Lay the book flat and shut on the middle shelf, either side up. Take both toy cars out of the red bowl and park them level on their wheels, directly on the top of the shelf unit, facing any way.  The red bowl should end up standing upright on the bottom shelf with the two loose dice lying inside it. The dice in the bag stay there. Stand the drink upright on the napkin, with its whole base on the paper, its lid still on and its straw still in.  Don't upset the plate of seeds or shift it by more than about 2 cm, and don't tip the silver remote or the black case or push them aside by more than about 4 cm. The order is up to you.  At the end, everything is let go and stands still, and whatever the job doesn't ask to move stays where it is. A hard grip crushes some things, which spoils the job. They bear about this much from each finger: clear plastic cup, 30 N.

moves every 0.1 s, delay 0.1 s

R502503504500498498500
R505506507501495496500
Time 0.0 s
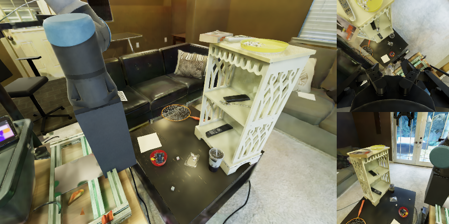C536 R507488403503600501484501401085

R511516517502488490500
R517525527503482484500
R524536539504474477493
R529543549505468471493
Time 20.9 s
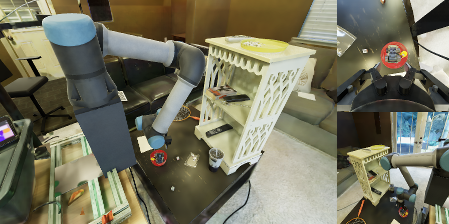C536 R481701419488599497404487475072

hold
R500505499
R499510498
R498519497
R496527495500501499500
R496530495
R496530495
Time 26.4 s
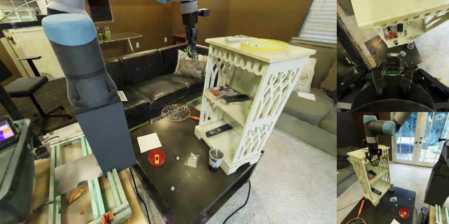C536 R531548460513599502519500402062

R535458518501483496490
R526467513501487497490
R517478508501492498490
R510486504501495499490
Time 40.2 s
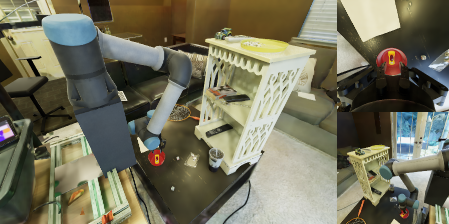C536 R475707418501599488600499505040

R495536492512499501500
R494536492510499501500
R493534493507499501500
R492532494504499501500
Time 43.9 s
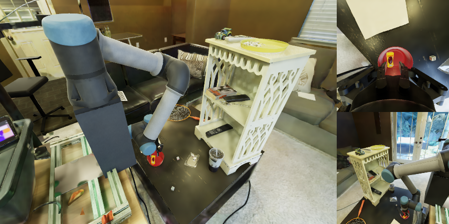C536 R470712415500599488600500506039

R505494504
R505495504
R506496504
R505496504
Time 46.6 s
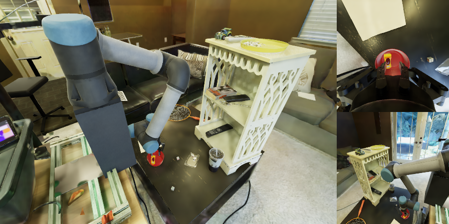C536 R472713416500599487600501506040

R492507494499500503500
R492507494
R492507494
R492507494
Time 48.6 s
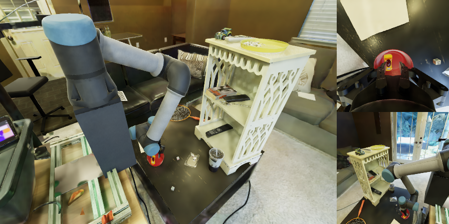C536 R472718416496599487600505506040

R492506495
R492506495
R492506495
R492507495
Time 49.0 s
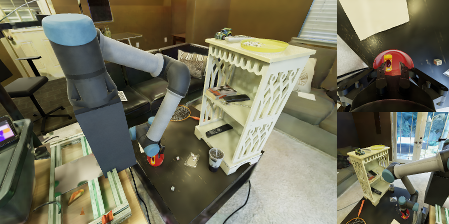C536 R472719415496599487600505506040

R492507495
R492507495
R492507495
R492507495
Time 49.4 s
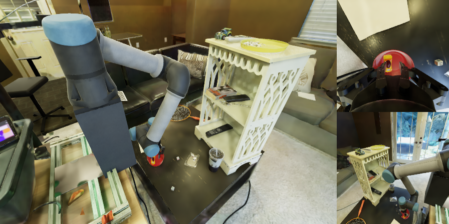C536 R472720415496599487600505506040

R492507495
R492507495
R492507495
R492507495
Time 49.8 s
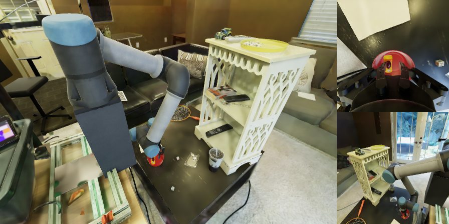C536 R472721415496599487600505506040

R492506495
R492506495
R492506495
R492505495
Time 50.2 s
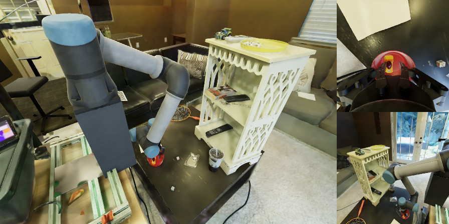C536 R472721415496599487600505506040

R492505495
R492506495
R492505495
R500500500500500500500
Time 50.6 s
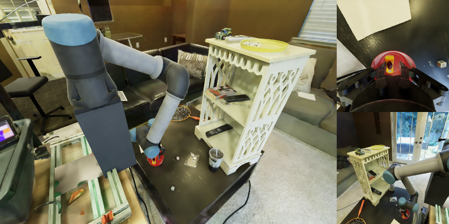C536 R471722415496599487600505506040

R500500500
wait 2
R502499500
R503499500
R504499500
R505499500
R505499501
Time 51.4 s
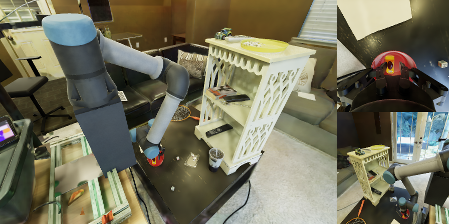C536 R471722415495599487600505506040

R506499501
R507499502
R507499502
R508499502
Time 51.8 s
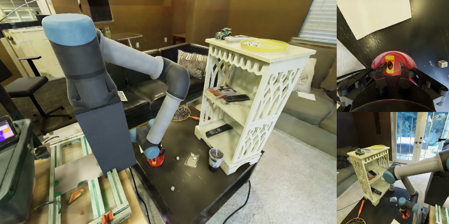C536 R472723415495599487600506506040

R509499502
R509498503
R509498503
R509498503
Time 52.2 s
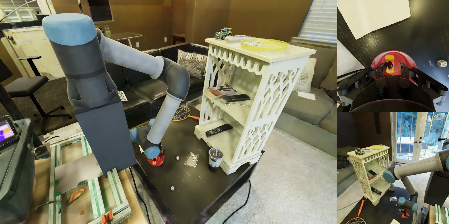C536 R472723415495599487600506506040

R510498503
R509498503
R508498503
R507498503
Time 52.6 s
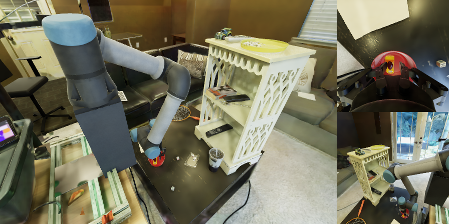C536 R473723415495599487600506506040

R506498503
R506499503
R504499502
R503500501
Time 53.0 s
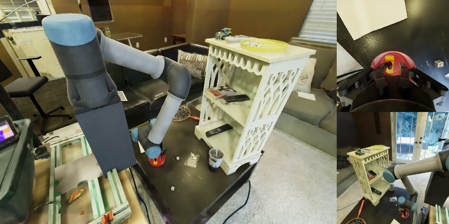C536 R474722415495599487600505506040

hold
hold
hold
hold
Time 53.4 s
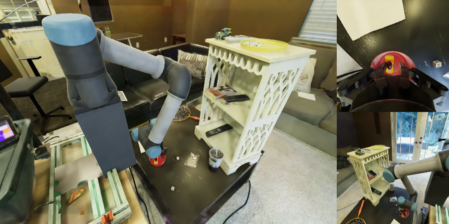C536 R475722416496599487600505506040

hold
R500499499
R502498499
R501498498
R500498497499501499500
R494498495499502497500
R489498493499502495500
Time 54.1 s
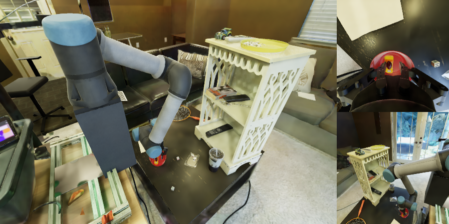C536 R476722416496599487600505505040

R488501494499502495500
R486504493499502497500
R486507493
R487509493
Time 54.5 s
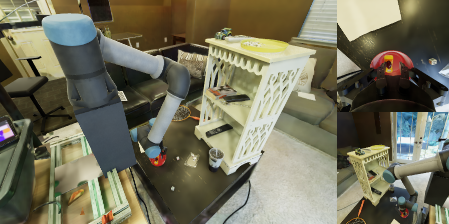C536 R477721416501599487600500504040

R488508494
R488507494
R488505494
R488504494
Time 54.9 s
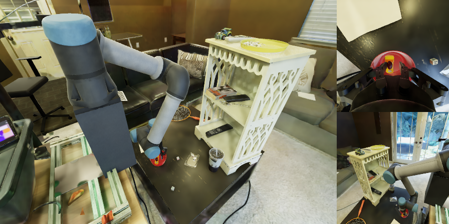C536 R476722416501599487600499503040

R488504493
R489504494
R491503495
R494502497
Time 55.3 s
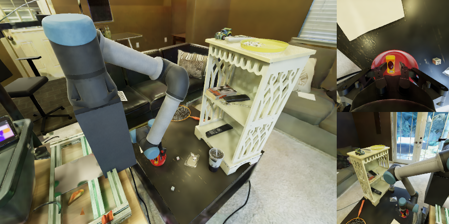C536 R474723415501599486600500503040

R497501498
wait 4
R499498499
R500497499
R500497499
R500497500
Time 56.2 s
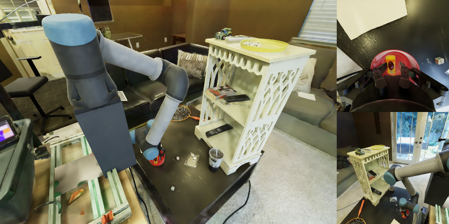C536 R473723414500599486600500503040

R501497500500500500489
R502497501500500500489
R503498501500500500489
R504498502
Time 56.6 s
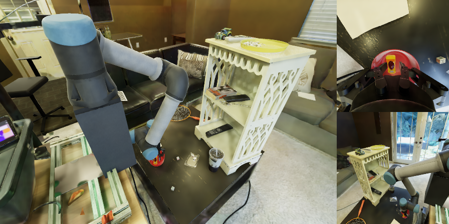C536 R472723413500599486600501503036

R505498503
R505498503
R505499503
R504499502
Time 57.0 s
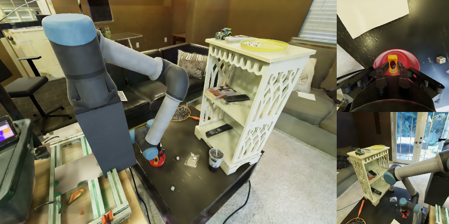C536 R473723413499599486600501503029

R503500502
R503500502
R502500502
hold
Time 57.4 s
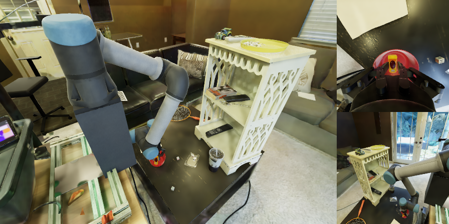C536 R473722414500599486600501503029

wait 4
R499501500
R499501499
R499502499
R499503499
R499503499
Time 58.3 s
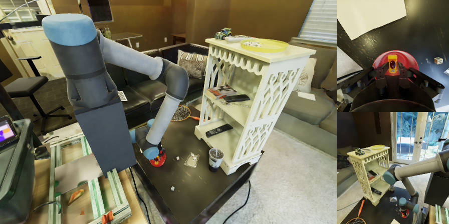C536 R474723414500599486600500503029

R498502498
R497502498
R496502497
R496502497
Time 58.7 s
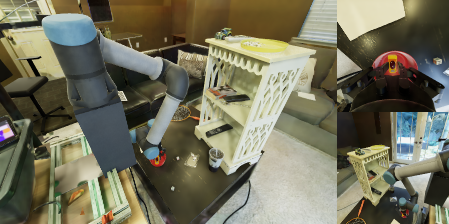C536 R474723414500599486600500503029

R496501497
R496501497
R496501497
R497501498
R497501498
R497501498
R497501498
R497500498500500500471
R498499498500500500471
R498499499500500500471
R498499499
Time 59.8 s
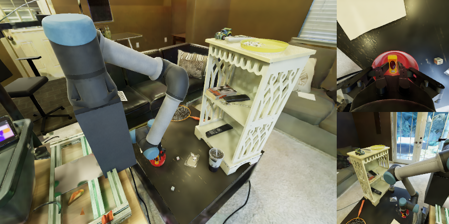C536 R474723414500599486600500503025

R498498499500500500479
R499496500500500500494
R500494501
R502494502
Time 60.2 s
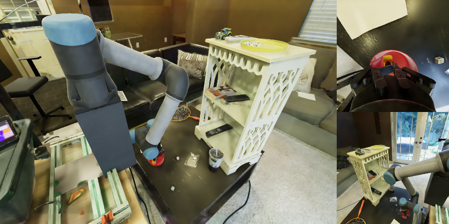C536 R473723414500599486600500503000

R503495502
R504495503
R505496504
R506496504
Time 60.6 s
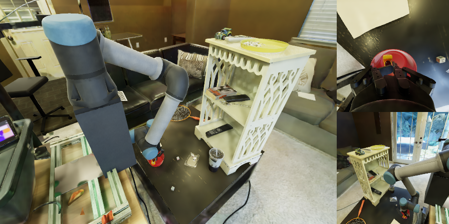C536 R472722413499599486600501503000

R506496505
R506497504
R505497504
R503498502
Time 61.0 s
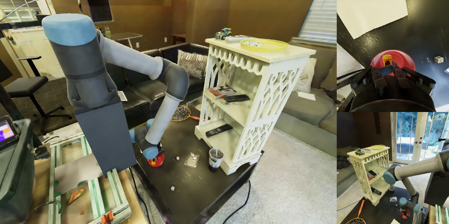C536 R473722414500599486600501503000

R502499501
hold
hold
hold
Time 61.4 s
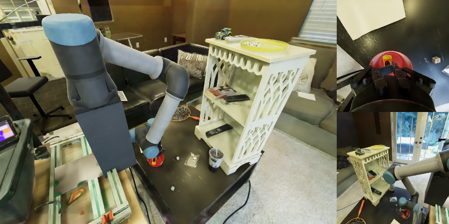C536 R474721414500599486600500503000

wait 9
R498498499
R498494499
R498490499500500500538
R499486500500500500538
R499485501500500500538
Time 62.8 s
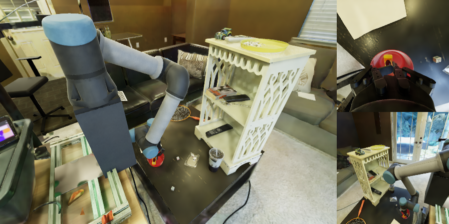C536 R473720414500599486600500503000

R499485502500500500538
R497488503500500500526
R496491503500500499511
R497494503
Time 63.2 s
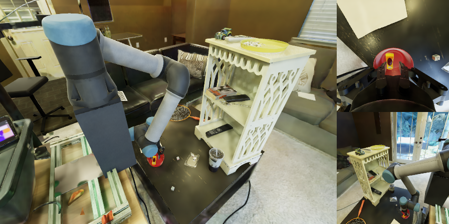C536 R472717413499599486600501503038

R499496503
R501497503
R502497503
R502498503
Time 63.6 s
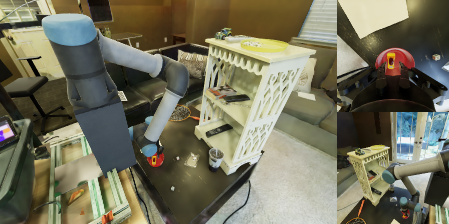C536 R471717414500599485600500503038

R502498502
R502499502
hold
hold
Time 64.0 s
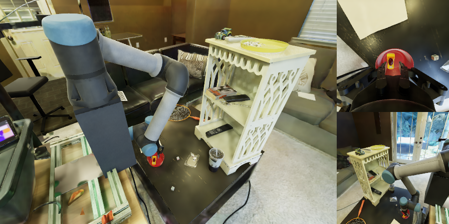C536 R471716414501599486600500503038

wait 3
R498504496500502501500
R497507492500504501500
R497511492500504501500
R496514492500503501500
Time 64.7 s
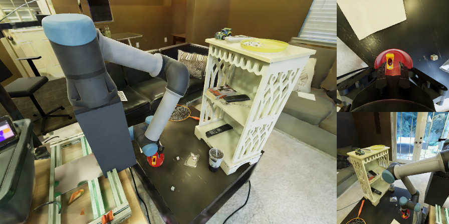C536 R472716414501599486600500502038

R494515493
R493515494
R493513495
R492512495
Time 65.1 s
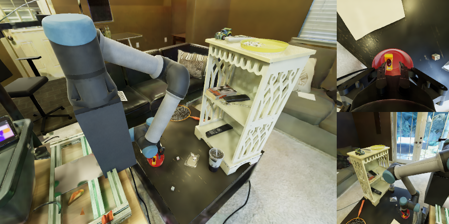C536 R473719414500599486600500500038

R492509495
R492507495
R494505495
R497504495
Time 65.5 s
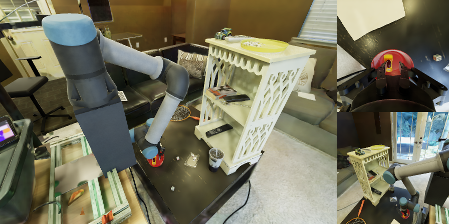C536 R473720414500599486600500500038

R499504494
R501504494
R502504495
R502503496
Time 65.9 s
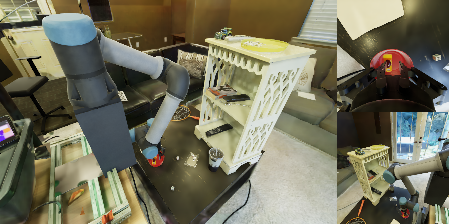C536 R474721413500599486600500500038

R501503496
R500502497
R496501497
R493500497
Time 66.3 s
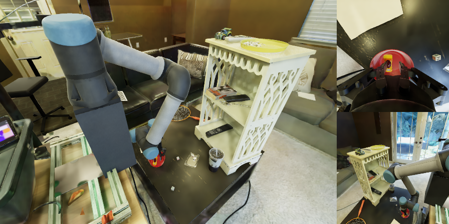C536 R475721413500599486600500500038

R490500498
R488499498
R489500498
R490500497
R492501497
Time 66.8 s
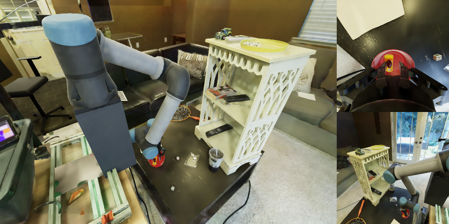C536 R473721413500599486600500500038

R493501497
R494501497
R494501497
R494502497
R495502497
R495502497
R497501498
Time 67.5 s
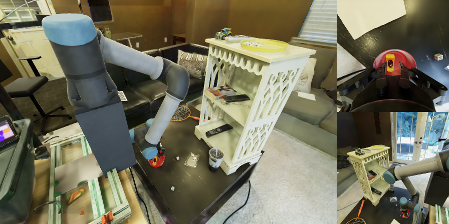C536 R472721413500599486600500500038

R498501499
hold
hold
hold
